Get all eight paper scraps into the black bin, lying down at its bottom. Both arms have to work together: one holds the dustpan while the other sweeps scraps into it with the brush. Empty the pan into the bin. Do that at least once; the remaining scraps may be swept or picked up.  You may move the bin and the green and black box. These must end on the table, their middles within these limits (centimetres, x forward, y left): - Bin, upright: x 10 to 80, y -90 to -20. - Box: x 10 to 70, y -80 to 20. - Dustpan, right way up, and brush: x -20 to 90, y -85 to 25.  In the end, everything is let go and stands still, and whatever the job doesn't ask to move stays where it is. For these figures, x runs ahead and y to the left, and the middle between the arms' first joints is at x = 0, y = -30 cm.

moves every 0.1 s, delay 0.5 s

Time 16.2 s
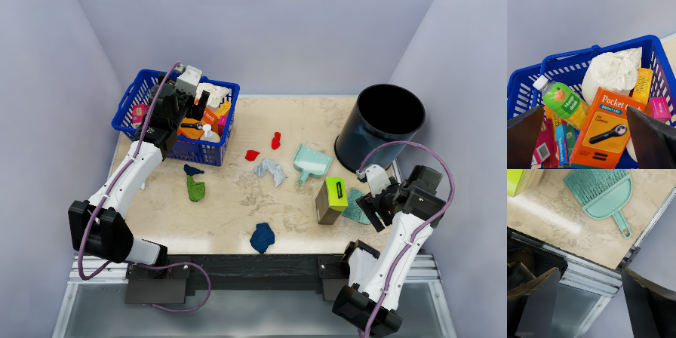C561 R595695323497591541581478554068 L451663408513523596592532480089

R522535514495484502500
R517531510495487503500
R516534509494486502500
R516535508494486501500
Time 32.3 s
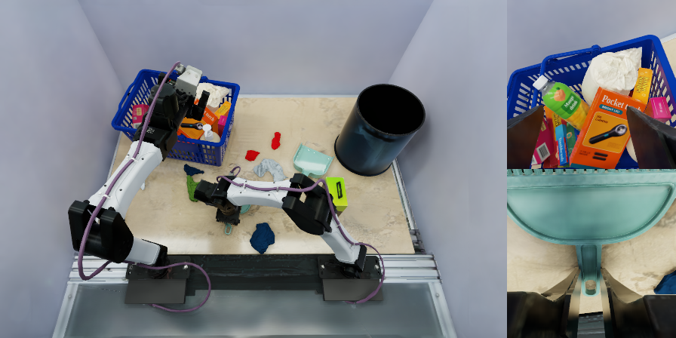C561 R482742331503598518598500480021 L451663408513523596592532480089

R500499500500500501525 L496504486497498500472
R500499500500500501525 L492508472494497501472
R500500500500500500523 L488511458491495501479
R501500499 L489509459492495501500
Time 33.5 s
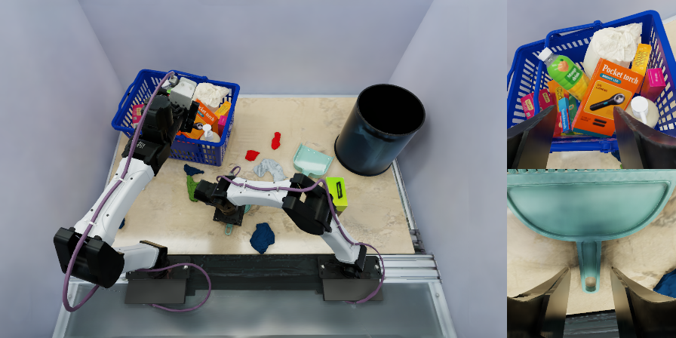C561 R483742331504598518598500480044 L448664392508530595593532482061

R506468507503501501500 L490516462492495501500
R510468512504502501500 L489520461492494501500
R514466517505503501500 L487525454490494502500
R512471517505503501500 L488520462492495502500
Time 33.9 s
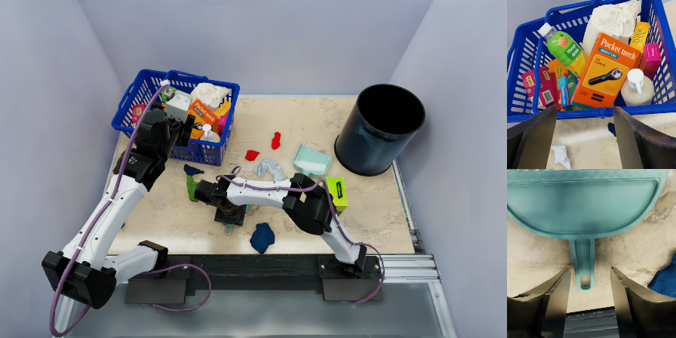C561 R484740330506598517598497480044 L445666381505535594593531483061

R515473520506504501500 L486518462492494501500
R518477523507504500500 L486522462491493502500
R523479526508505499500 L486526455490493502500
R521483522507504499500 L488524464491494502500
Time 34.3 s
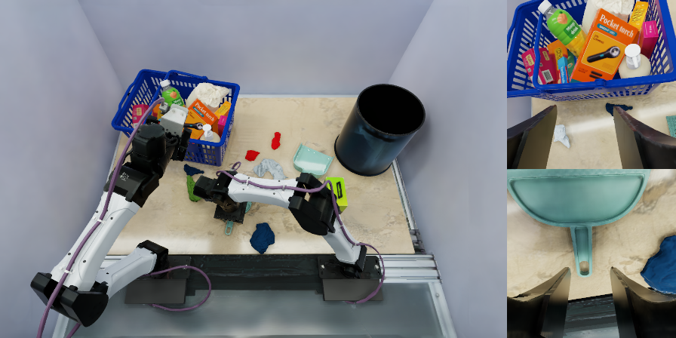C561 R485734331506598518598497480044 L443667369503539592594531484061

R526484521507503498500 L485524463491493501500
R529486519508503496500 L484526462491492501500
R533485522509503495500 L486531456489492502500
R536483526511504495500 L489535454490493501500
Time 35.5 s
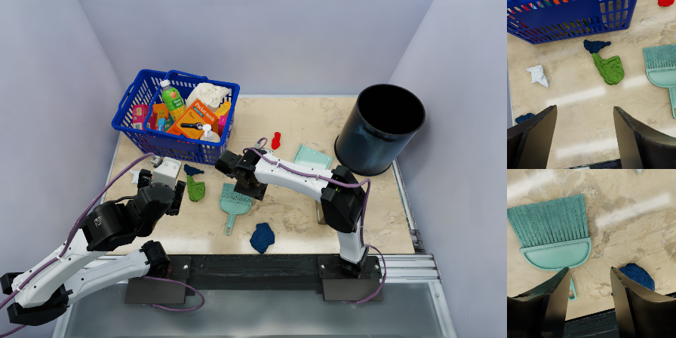C561 R503719350513592537594501466044 L443681334506554584595522479061

R522493520514501497500 L512526492500495497500
R522494520514501497500 L516525494501497497500
R522494520514501497500 L521525495502498495500
R527496520515502496500 L527529495502499495500
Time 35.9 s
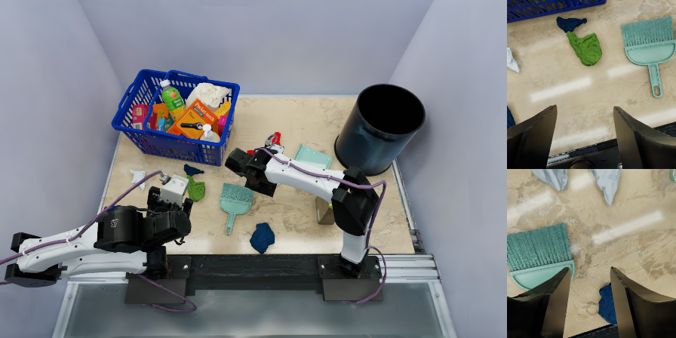C561 R512717355519587546593499463044 L449692325513560579595514473061

R523495518514502497500 L524524497503499496500
R523494519514502497500 L527523500503499495500
R523495519515501496500 L530523502504499494500
R528496520516502495500 L534526502504499494500
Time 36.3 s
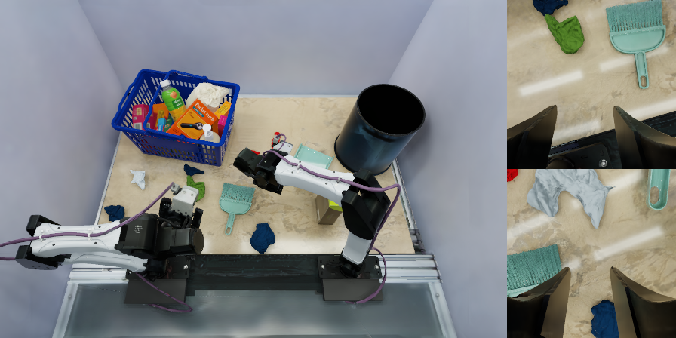C561 R519716359522581554592500461044 L455701321515563576596509473061

R524496517514502496500 L528521503504499495500
R524495519515502496500 L530520508505498494500
R524496520515502496500 L531518513505498493500
R527498520516503496500 L531519516506497493500
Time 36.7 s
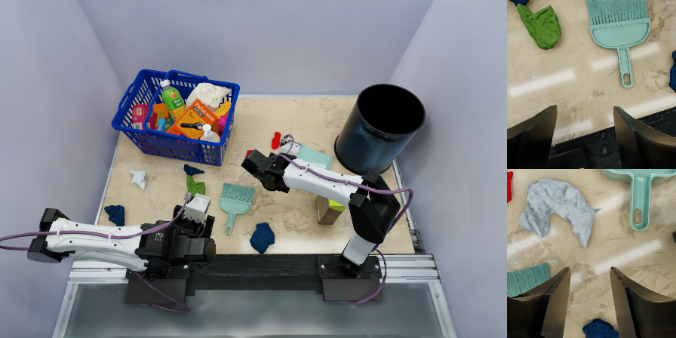C561 R526716362526575561592501460044 L463710318519564575596505472061

R522496518514502496500 L524514516506497495500
R519498515512502496500 L516513517505497499500
R517499511510502496500 L509511518505496501500
R519502508508503496500 L504509520505496502500
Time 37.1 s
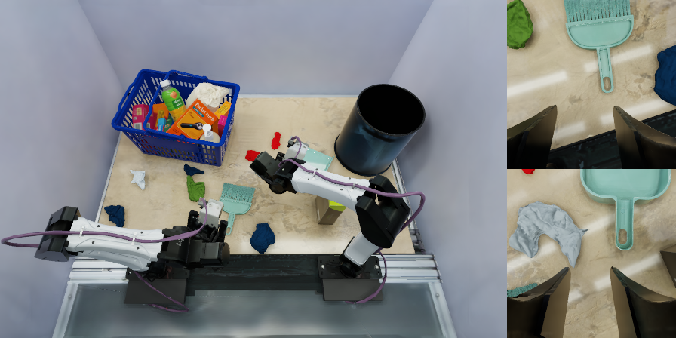C561 R533716365530568567591501459044 L473718318522563575596500472061

R519502507507503497500 L500511517504497504500
R516500507507502497500 L497511514504497504500
R514499506506502498500 L496509512503497504500
R512499506506502498500 L495510511503498505500
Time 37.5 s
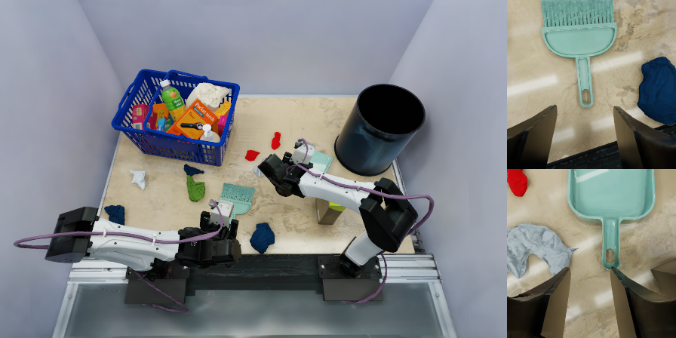C561 R540718368533560572590501457044 L481723321523561576596495474061

R512499505505502498500 L494510511503498506500
R513500504505502497500 L493510510503498506500
R512499504505502497500 L493509508502498506500
R509498504505502498500 L491507506502498505500
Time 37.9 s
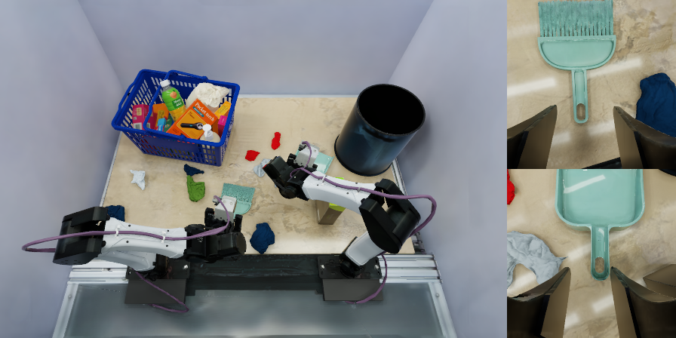C561 R544720368536558573590500456044 L484726325521559578597495477061

R507497504505501499500 L491505505502499505500
R506496504504501499500 L490504504502499505500
R506497503504501499500 L490504504502499506500
R506496503504501499500 L489505504502499506500
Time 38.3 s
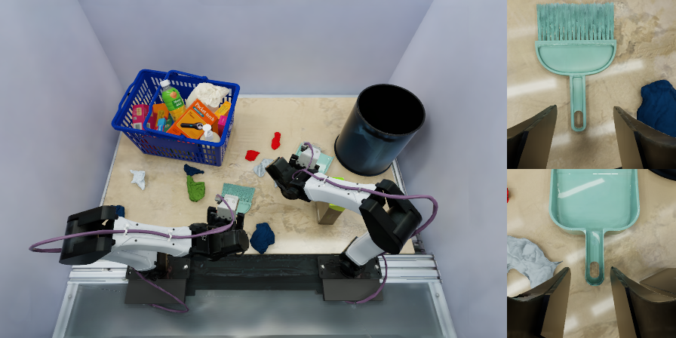C561 R546721369538556574589499455044 L485727327520559578598495479061

R505497503503501499500 L490505503502499505500
R503498502 L491503503502499505500
R501499502 L494501502502499503500
L496499502
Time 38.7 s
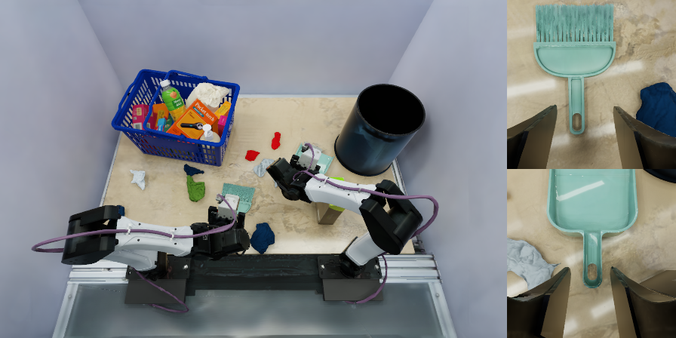C561 R547721369538555574589499455044 L485728328520559579598495479061

L497499501
hold
hold
hold
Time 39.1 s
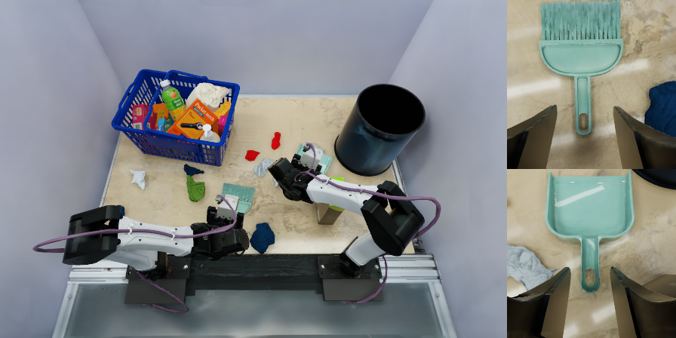C561 R548720370539553576589500454044 L483729328517559579598498480061

hold
hold
hold
hold
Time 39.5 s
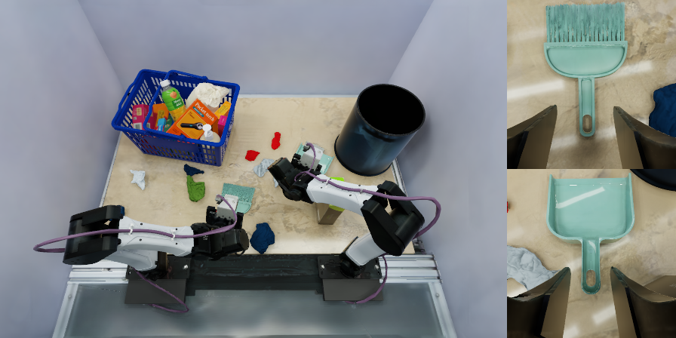C561 R548720370539552576589500454044 L482729329516558580598500480061

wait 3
R500511505501500501500 L508508505500500497500
R499518510502499502500 L513515508500499495500
R499519511502499502500 L513516509500499495500
R498520511 L511517507500500496500
R495516510502499503500 L511514505500500495500
R495516508501499503500 L510514504499501496500
R496513506 L508511503499501497500
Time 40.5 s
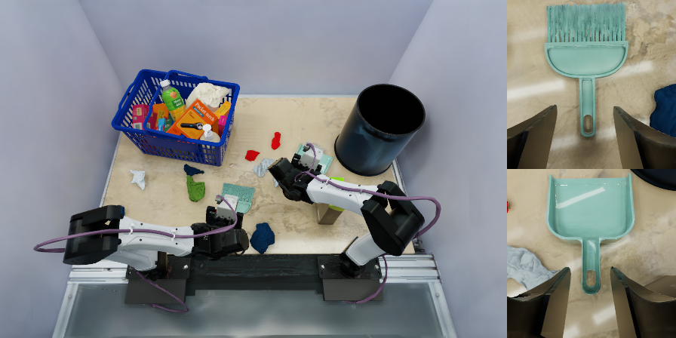C561 R549721370539552576589500454044 L482730329516558580598500481061

R496511504 L506509502
R496510502 L505508500499501498500
R496511501499498502500 L503510499
R497513500498498501500 L502511499498501500500
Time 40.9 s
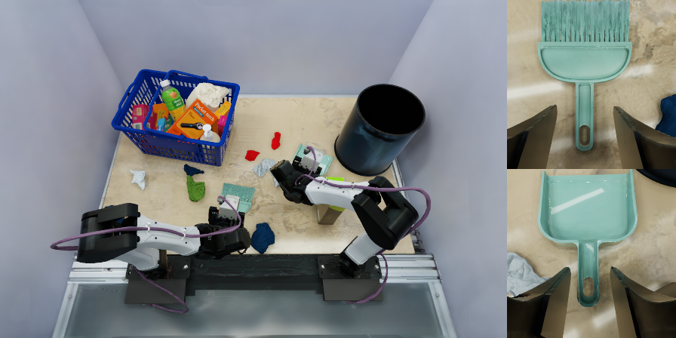C561 R550727372540551576588500453044 L483735331514557581598500483061

R497512500 L501511499498501500500
R497512500498499501500 L501510499
R497509500 L502508499
R496507501 L503505499
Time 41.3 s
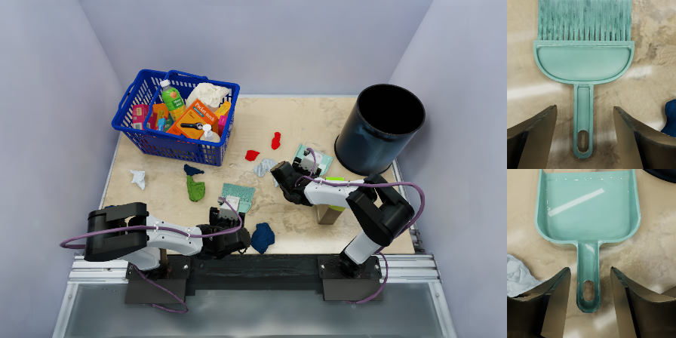C561 R551729372540551576588501453044 L484738332514557581599499483061

R495504502 L502505499
R495504502 L502505499
R495504502 L502505499
R495504502 L501505499
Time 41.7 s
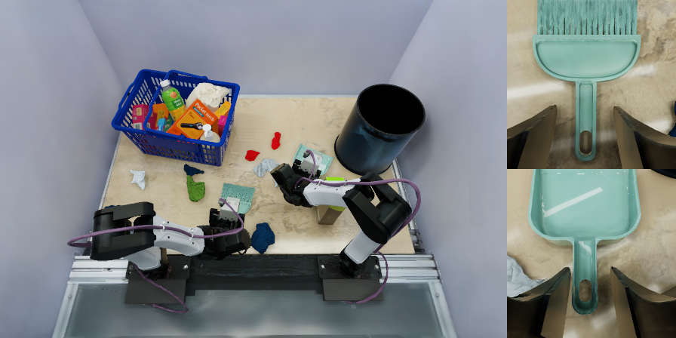C561 R551732372541551576588499453044 L483740332514557581599501483061

R495503502 L501504498
R496501502 L500504498
R497500502 L500504497
R498499501 L500504497
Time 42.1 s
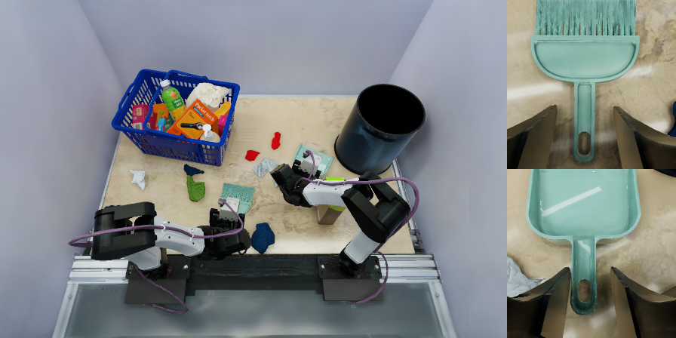C561 R551732372541551576588498453044 L483740332514557581599500483061

L499504497
L499504497
L499504498
L499503498
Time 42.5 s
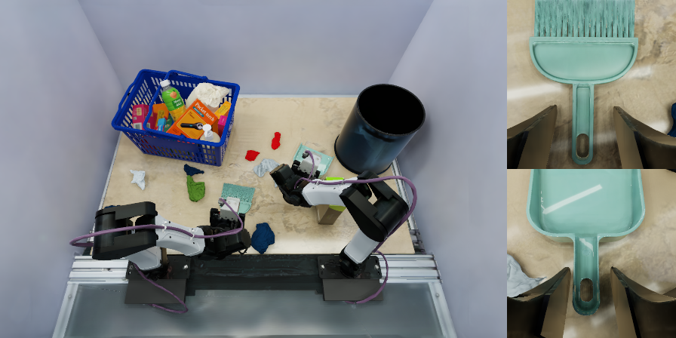C561 R550733372540552575589499454044 L484740332514556581599499483061

L499503498
L499503498
L498503498
L498503498
L499503498
R500499501500500500460 L498503498498500501460
R500499502500500500460 L498502498498500502460
R500499501500500500467 L498502498499500502460
R500499501500500500475 L498502497499500502477
R501499500499500499475 L496502497498500503480
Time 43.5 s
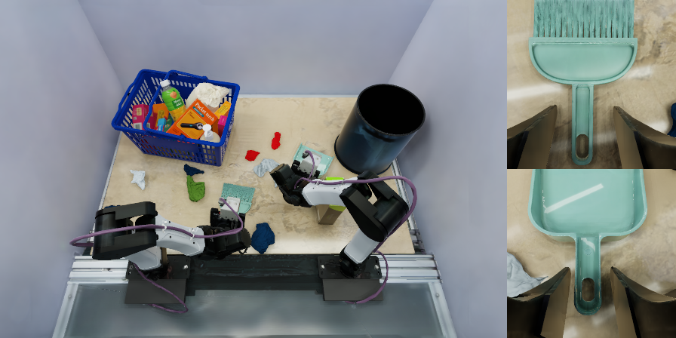C561 R550734372539552575589499454044 L484740332515556581599499483061

R502498499499500498475 L493502497498500504480
R504490496498500497490 L490494496498500506480
R506482494496500496490 L488485496497500507490
R503465493497499496490 L484468496497499508490
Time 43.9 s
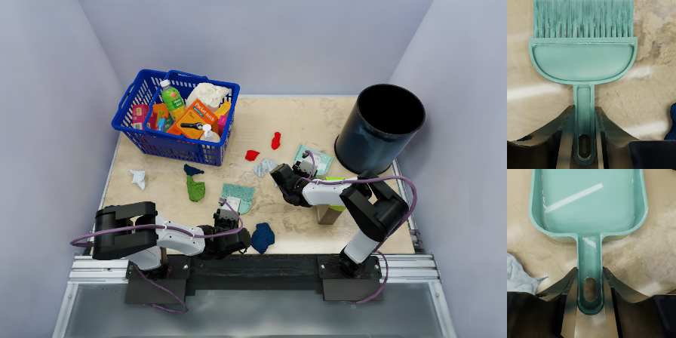C561 R550733372539553575589500454025 L484740333515556581599499483022

R499450493499497497490 L483452498498498507490
R486445486501492498490 L477442502498493503490
R475449479502488497490 L472436507499488499490
R467464471500484496490 L466444509498485497490
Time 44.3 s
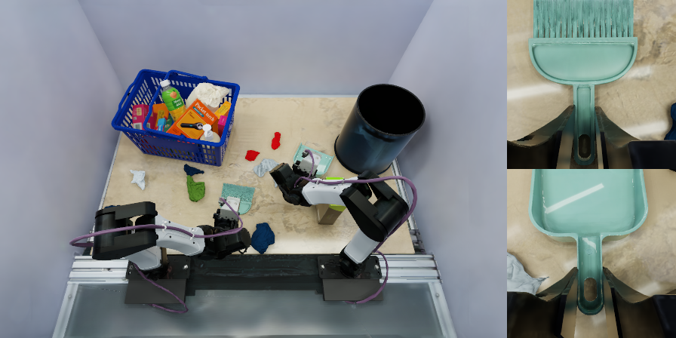C561 R550733372540553575589498454025 L484740332515557581598499483022

R466475469499483494490 L463454509497485498490
R471481470499485494490 L464462508497486498490
R481486478500489495490 L475469507499489498490
R480486478501489496490 L479469508499490496490
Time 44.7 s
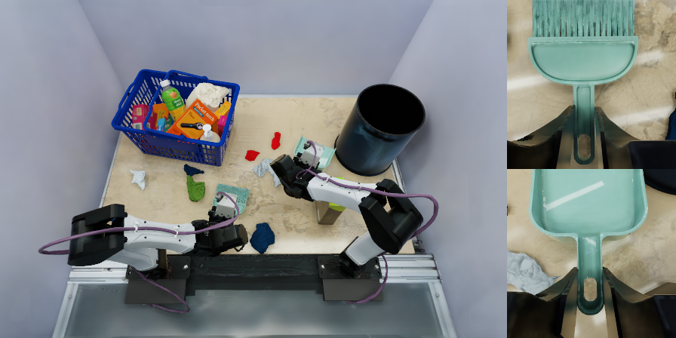C561 R548719372537552577590501456025 L478731330510565576598504483022

R477486477500488497490 L480468510499489495490
R469485472500485498490 L477465512498487493490
R475485479501488499490 L485467511501491494490
R476489478500488499490 L485468511501492495490
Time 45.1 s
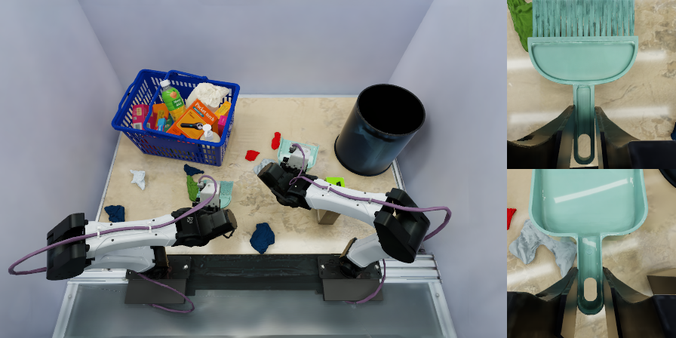C561 R535712363523553582596499474026 L467722331501570571600503496022

R475491477499487499490 L483471512500493496490
R466490471498484499490 L478469516499490495490
R471492476498486499490 L483470515502492496490
R471495477498486499490 L485470514502494496490
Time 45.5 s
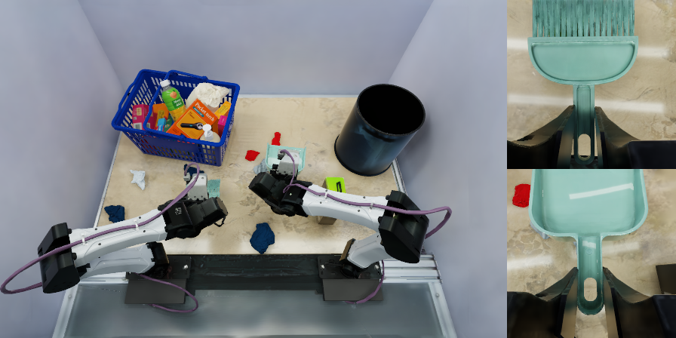C561 R526709357513553584599497487026 L459718332494576565600501509022

R471500477498485497490 L484472515502494497490
R463502472498482497490 L479470518501491496490
R466501475498484498490 L481471518503493497490
R464500478499485499490 L482472518503494497490
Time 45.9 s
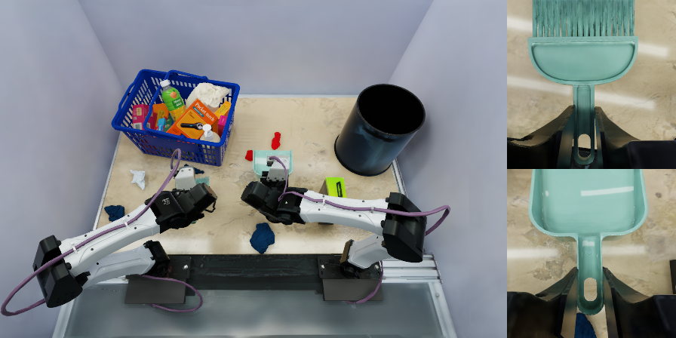C561 R517706350501554584600499499026 L453715334489580558598499520022

R460498480499485501490 L481474518502494498490
R453498478500483502490 L476473521502491498490
R458498480500484502490 L480474520503493499490
R456498482500484503490 L480475520503494499490
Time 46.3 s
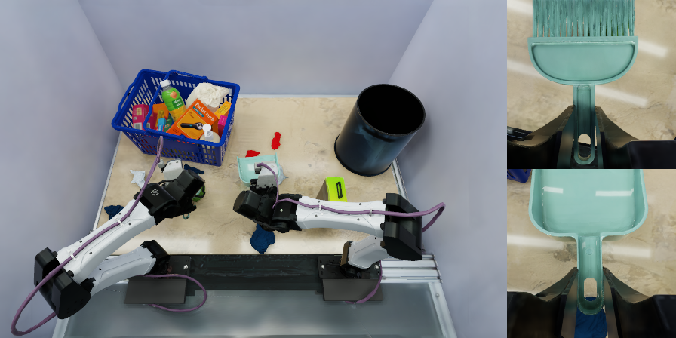C561 R508705343490555583599498513026 L447712336486584552595497531022

R454498484500483503490 L478476520502493500490
R446497483500482504490 L473475523502491500490
R453497484501483503490 L477475521503493500490
R451498485501483504490 L476477521503493500490
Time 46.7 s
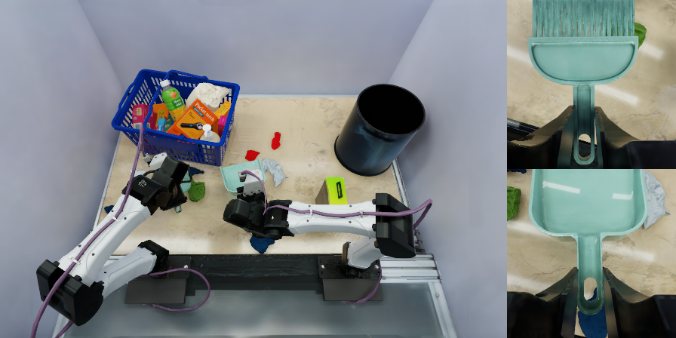C561 R498706338480557580597498526026 L440709339484587546591495541022

R450499488502482504490 L474478521502492500490
R444499489502480505490 L469478523501490500490
R452499489502483505490 L475479521502493501490
R451500490501482505490 L474481521502493501490
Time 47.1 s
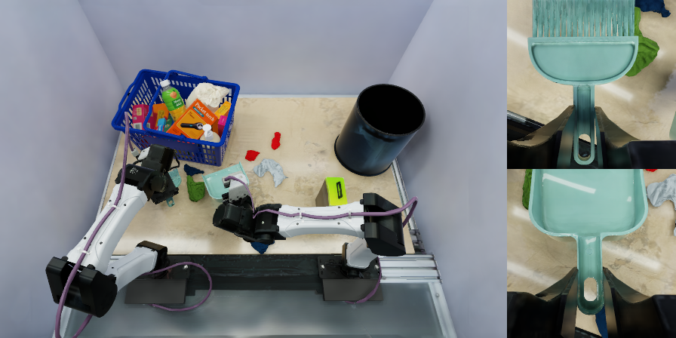C561 R487706334469557576592499539026 L433708343481591538586496551022

R449501492502481505490 L472483521501493501490
R442503494502479505490 L466484524500490500490
R454502496502483504490 L472484521501493502490
R455504498501483503490 L474486522501494501490
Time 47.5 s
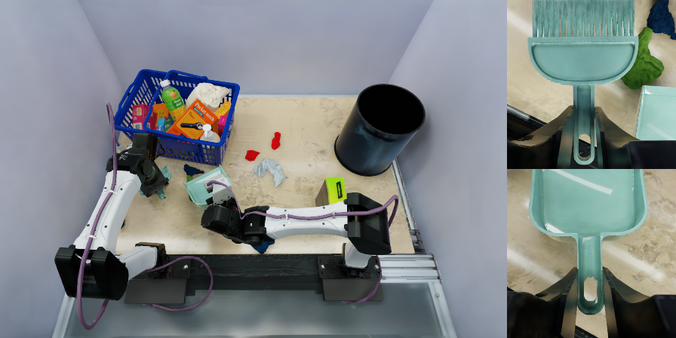C561 R475708332458557571586499551026 L426707347481593530579497561022

R455505502501483504490 L473487523500494501490
R450507505501483504490 L468488526499492500490
R459507503501485504490 L470489523500493502490
R466507502501487503490 L475489520501495502490
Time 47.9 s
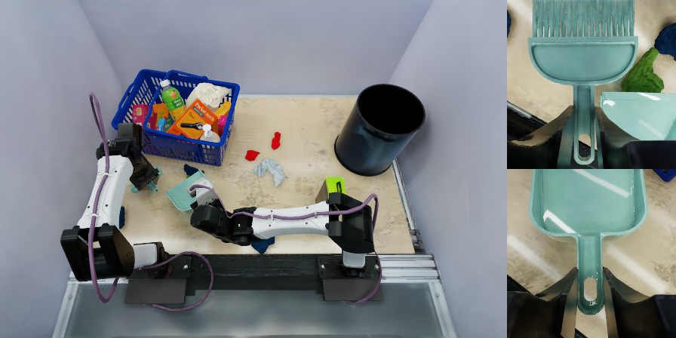C561 R463712330448557564577499564026 L418707351482596522572498570021

R470502502501489504490 L478488519502496503490
R470499504501491505490 L478487520503496503490
R472499505501493505490 L478488519502496504490
R477500504501494504490 L481488516503497504490
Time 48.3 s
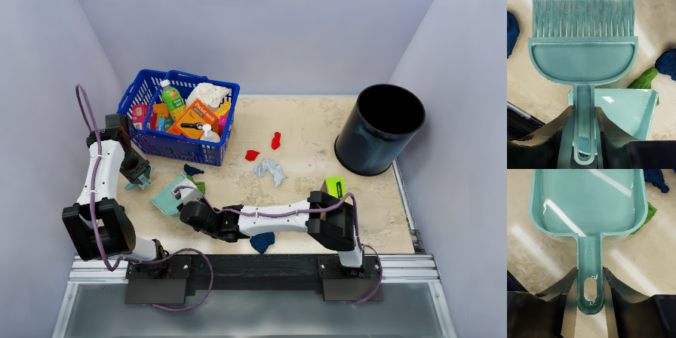C561 R452716331441558556568499573026 L411708356484598514565499576021

R480499502501494504490 L483486515503498505490
R481498501501494504490 L484485514503498505490
R482497502501495505490 L485485513503498505490
R482497503501495505490 L485486513503498505490
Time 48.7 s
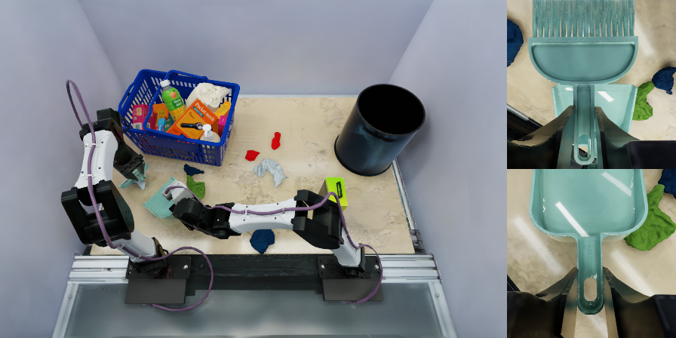C561 R445720332437559551562499578025 L406710360487599510560500580021

R482497503501495505490 L485487512503498505490
R484495502501496505490 L487486510504499505490
R486493501502496505490 L488485509504499505490
R488492500502497505490 L490484508504500506490
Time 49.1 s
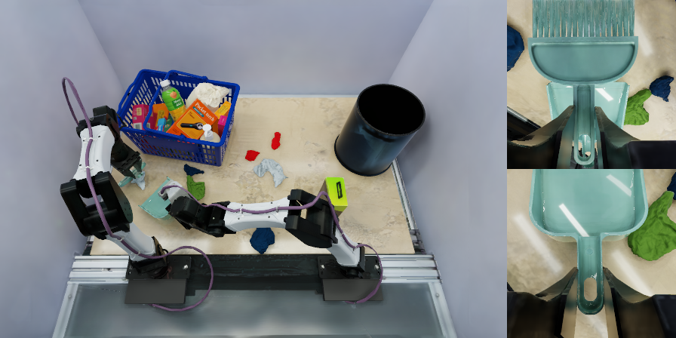C561 R442723333436560548560499580025 L403711363488599508558501581021

R488491499502497505490 L491483508504500506490
R489491499501497505490 L491484508504500506490
R489491500501498505490 L491484507504500506490
R490492500501498505490 L492486506504500506490
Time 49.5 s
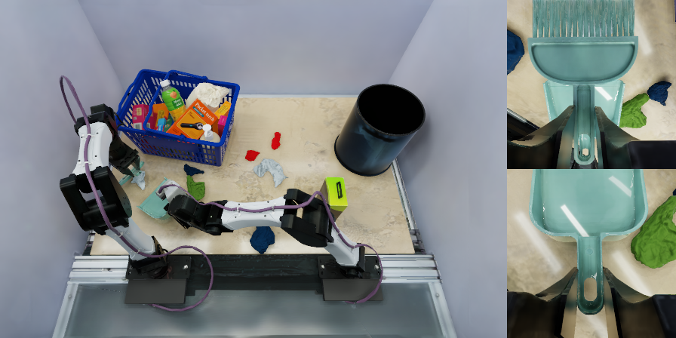C561 R440724334436560547558499581025 L401712364489599506557501582021

R493495500501499503490 L494491503503500505490
R496498499 L496494500501500504490
L497495500501500503490
L498495500
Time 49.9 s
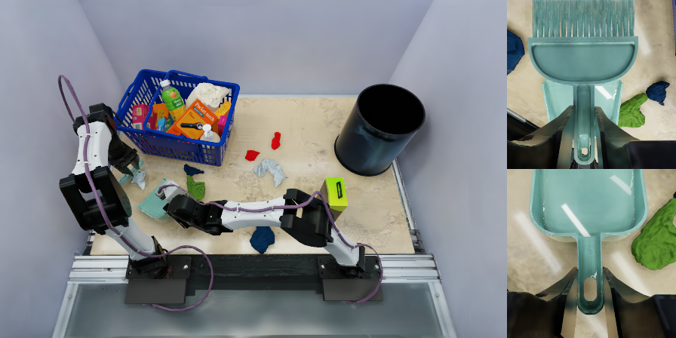C561 R439724334435560547557499582025 L401710365489599507556500583021

L499495500
L500496500
L500497501
hold
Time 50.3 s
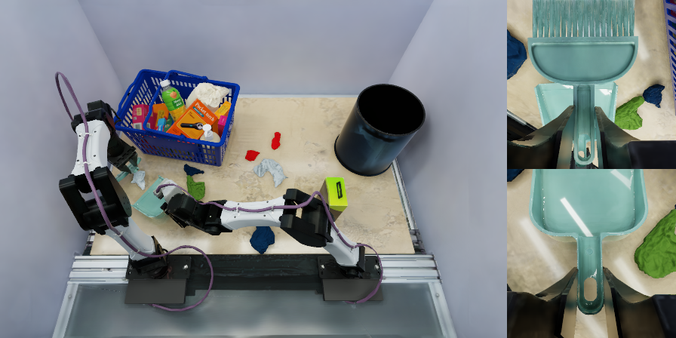C561 R437722334432557547557500583025 L399709366486599509556501583021

hold
hold
hold
hold
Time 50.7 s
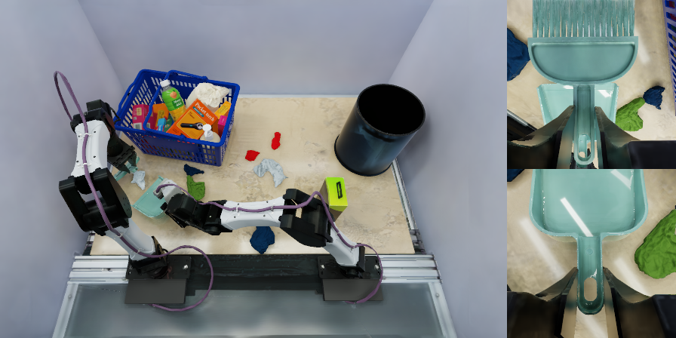C561 R437722334432557547556500583025 L399708366484598510556501583021

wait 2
R500508507498499498490 L501511504504500503490
R500515513497499496490 L501521507507499506490
R499520515497499496490 L504531505508499508490
R502523517497500495490 L507535503508499509490
R504522511498500495490 L508535502507499508490
R503519505498499496490 L508534501507498507490
